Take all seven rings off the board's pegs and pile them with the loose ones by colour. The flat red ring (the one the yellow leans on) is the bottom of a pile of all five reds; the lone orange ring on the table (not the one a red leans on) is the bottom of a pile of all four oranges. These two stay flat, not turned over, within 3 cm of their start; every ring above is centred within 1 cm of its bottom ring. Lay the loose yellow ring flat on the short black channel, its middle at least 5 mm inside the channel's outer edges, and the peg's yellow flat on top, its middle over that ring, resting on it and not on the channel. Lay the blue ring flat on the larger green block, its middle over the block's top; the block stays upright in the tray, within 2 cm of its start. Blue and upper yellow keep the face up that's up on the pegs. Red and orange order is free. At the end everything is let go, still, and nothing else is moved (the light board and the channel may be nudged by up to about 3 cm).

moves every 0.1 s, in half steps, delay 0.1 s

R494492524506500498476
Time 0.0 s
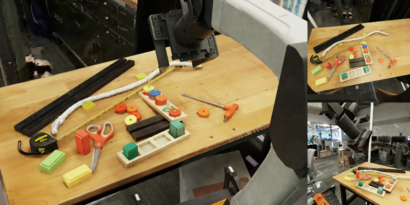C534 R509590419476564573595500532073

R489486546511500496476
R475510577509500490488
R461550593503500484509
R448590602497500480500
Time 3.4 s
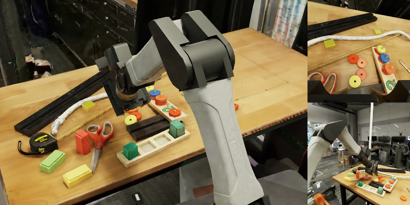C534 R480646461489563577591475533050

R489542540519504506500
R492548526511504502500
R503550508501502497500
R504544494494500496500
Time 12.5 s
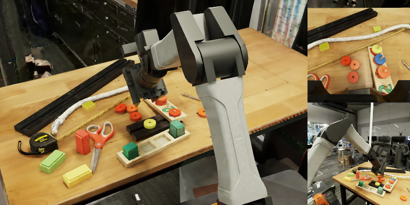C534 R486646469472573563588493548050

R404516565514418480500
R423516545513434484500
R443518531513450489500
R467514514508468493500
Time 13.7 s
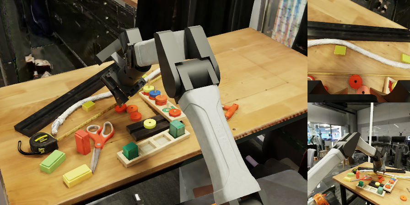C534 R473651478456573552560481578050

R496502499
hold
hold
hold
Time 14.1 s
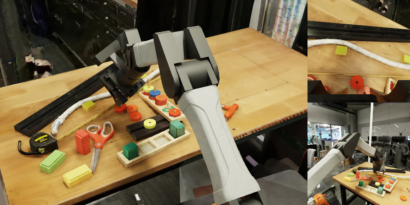C534 R473652478455573551559481578050

hold
R487502511506496506500
R471508521511492513500
R472524517509492512500
R481540505501492508500
R495546493494496502500
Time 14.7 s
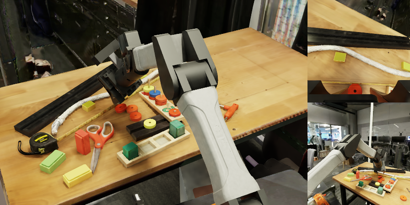C534 R469654482450568554558480579050

R505544490492500496500
R504522494
R504508499
hold
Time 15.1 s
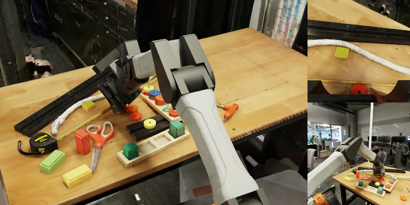C534 R469659480450570551558483580050

hold
hold
hold
hold
hold
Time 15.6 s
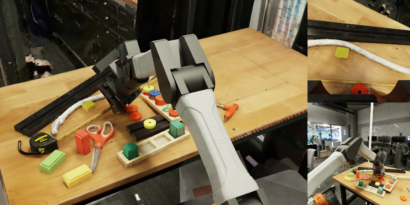C534 R469659480450570551558483580050

hold
hold
R503500501500500500479
R503500501500500500479
R501500502500500500492
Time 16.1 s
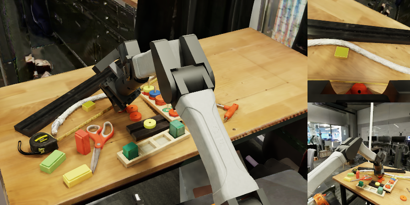C534 R469659480450570551558482580033

R501498502
hold
hold
R496456512508500504506
R491412522517500506500
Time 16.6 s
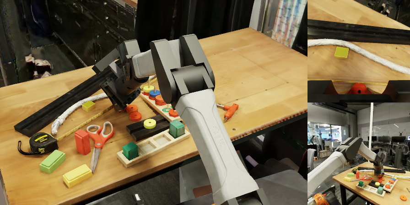C534 R469659481450570551558482580033

R502388518516504503500
R515366512515508499500
R522346509516510498500
R524338513521512499500
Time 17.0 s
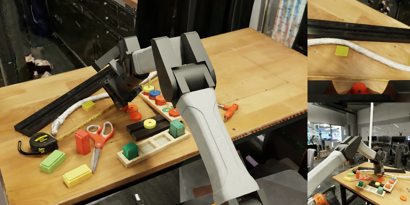C534 R471653480454572552559481579033

R529372511521536516500
R538418505518558532500
R550474480508570546500
R558514460498574552500
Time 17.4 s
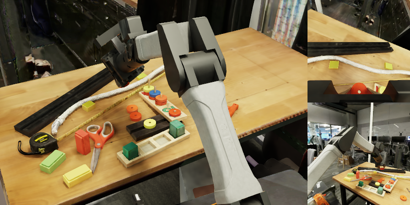C534 R473637483457556571575478562033

R556538448492564548500
R554536449490556544500
R544556456486538526500
R536576464481524511500
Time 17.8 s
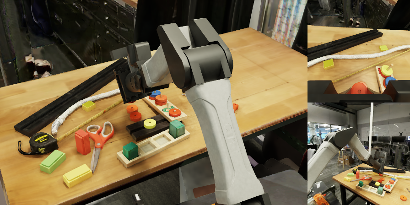C534 R479650475467553578591496541033

R523556477484512504500
R518550479487506500500
R518538481489504500500
R517526483492504501500
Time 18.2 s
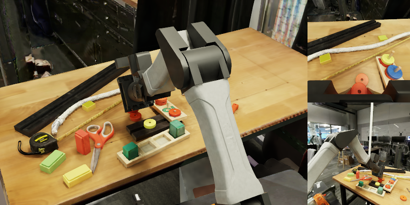C534 R480655474469555577592498538033

R516520486492504501500
R516520486492504501500
R516520486492504501500
R517518488494504502500
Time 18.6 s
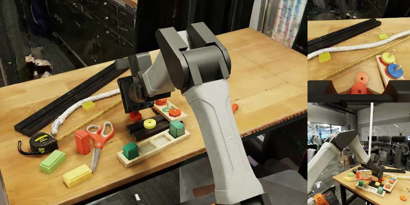C534 R480655473469556577592499538033

R517518488494504502500
R514514491
R506504498
hold
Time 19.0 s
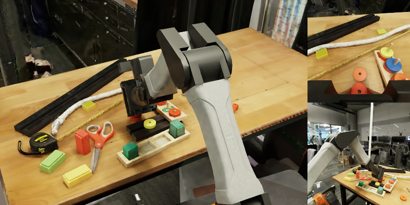C534 R482658472471558576593500536033

hold
hold
R495458510510500503517
R491416522517500505517
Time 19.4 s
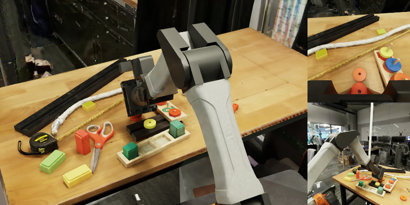C534 R482658472470558576593500536039

R488392526520500508510
R488368530524498508500
R490412531511500502500
R496472529497500492500
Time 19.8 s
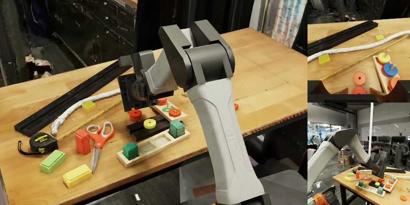C534 R481650474470554578593500536049

R495496534483500487500
R494500541477500483500
R495502532476500485500
R494500524481500490500
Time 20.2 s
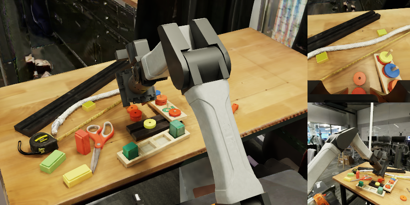C534 R481654475475571566593500536049

R494492519492500495500
R494488519
R496486518
R495484517
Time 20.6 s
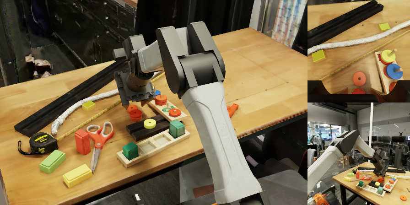C534 R481654475476575562593500536049

R497486514
R497486514
R496488512
R499492509
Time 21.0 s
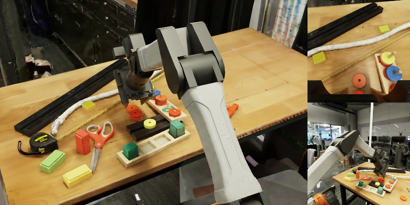C534 R480653477476574563593499536049

hold
hold
hold
hold
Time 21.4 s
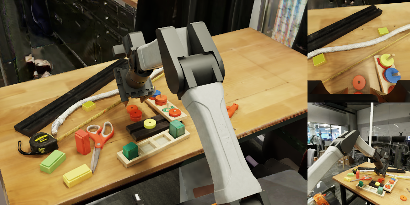C534 R480653477476574563593499536049

hold
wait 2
R492502518510500503500
R485506535517500506500
R487522535515500507500
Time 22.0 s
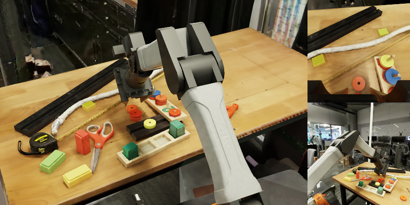C534 R479652481475570567593499536049

R492538520508500504500
R499546503500500500500
R504544492495500498500
R502524493
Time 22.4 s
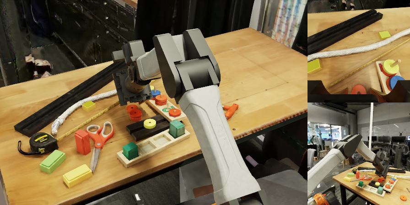C534 R479659482475569568593499536049

R501510496
R499504498
hold
hold
R499502498500500500479
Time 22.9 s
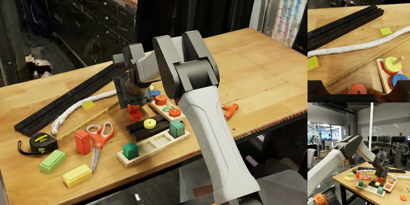C534 R479660482475569568593498536049

R499502498500500500479
R499502498500500500492
hold
hold
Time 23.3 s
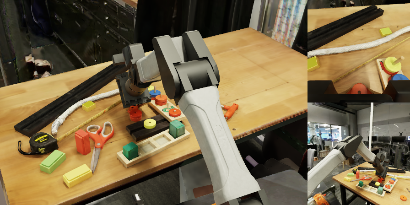C534 R479660482475569568593498536033

R499504498
R495460508506500504506
R490416521515500507500
R488388526521500510500
R487360528525500510500
R486330531528498513500
R484314531533496516500
R516326526530492512500
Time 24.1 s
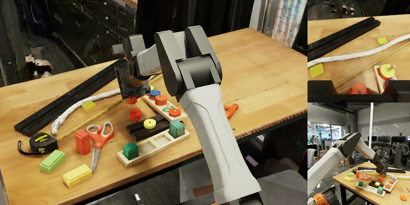C534 R477647485473562574593498536033

R550348520525490506500
R604392511516488498500
R642430504508488493500
R657468494503486490500
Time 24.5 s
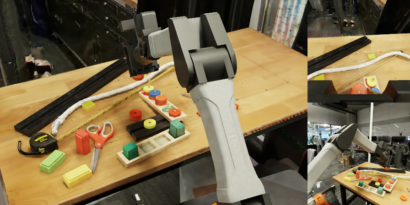C534 R491632489472555578593495537033

R655486482499482492500
R641500468497478492500
R631502463498476494500
R610546451489478500500
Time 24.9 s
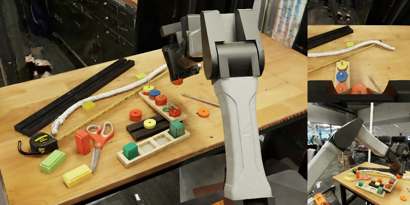C534 R520640487473561574592492539033

R594586442482478502500
R557582445482482504500
R530578453483484506500
R505564462485488505500
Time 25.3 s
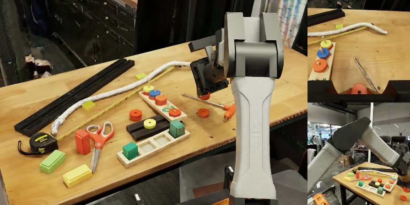C534 R536651480471567569590495543033

R492546471488490507500
R486528480491494505500
R488520485493496505500
R490516484493498505500
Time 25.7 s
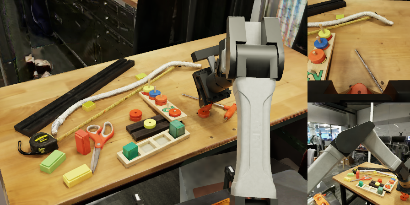C534 R536655479469569566589497545033

R491514486493498505500
R491512486495498504500
R491512486495498504500
R491512486495498504500
R491510488495498504500
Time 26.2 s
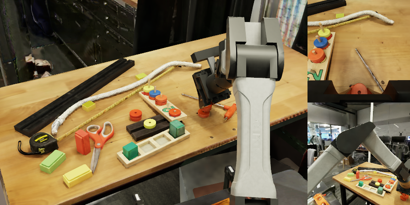C534 R536656478469569565589497545033

R492508490495498504500
R495504493
R497502497
hold
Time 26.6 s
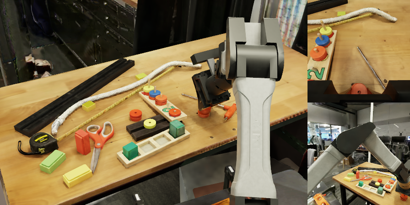C534 R535657477467570564589499546033

hold
hold
hold
R502460512508500499517
R503422526518500498517
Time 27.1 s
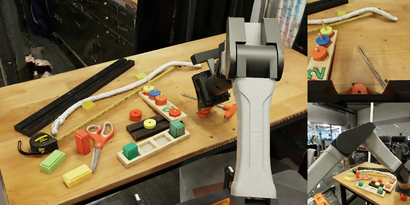C534 R535657477467570563589500546039

R503396531525500497510
R504370535529500498500
R485350546529504498514
R464344553525508499515
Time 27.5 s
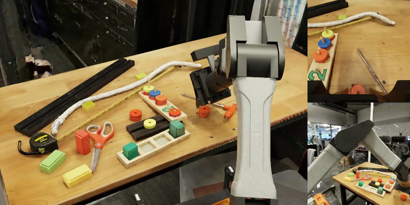C534 R535650478467567567589498546057

R418396555509512501506
R376440558496512501500
R357458552494514500500
R362482537491516499500
